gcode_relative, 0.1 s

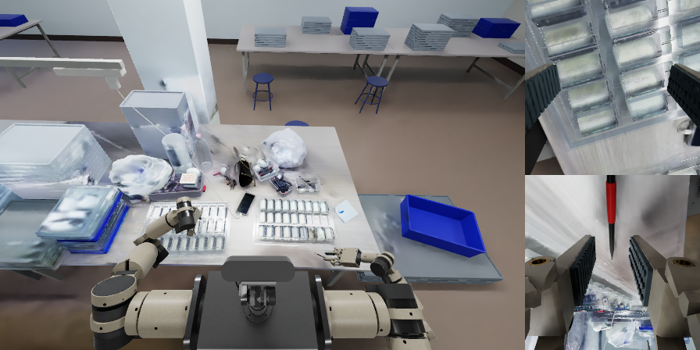R 316 -366 31, 30 60 -74, -89 45 0, 26. L 425 328 152, 16 7 -98, 97 -22 14, 75. Camera -104 0 1184, 65 -1 -76, 0 -100 2

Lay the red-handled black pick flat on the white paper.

T1 G91 G1 X1.4 Y2.3 Z-2.9 A0.0 B0.0 C0.0 S24.0
T2 G91 G1 X0.0 Y0.0 Z0.0 A0.0 B0.0 C0.0 S75.6
